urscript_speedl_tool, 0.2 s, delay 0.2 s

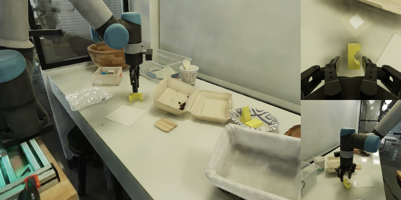R -76 354 830, 0 100 0, -5 0 -100, 45. Camera 417, -1 45 89, 100 3 0

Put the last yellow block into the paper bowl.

speedl(in_tool([0.004, -0.001, 0.043, 0.00, 0.00, 0.00]), a=5)
rq_move(121)
